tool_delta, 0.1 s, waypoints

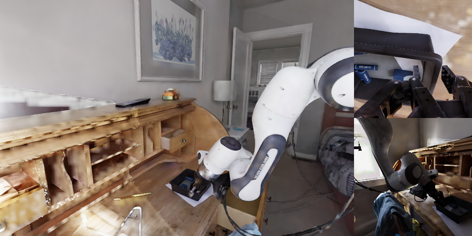R 58 493 696, -36 83 42, -56 17 -81, 36. Camera 537, 0 21 98, 100 1 0

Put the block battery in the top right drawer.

R498501501500499499499
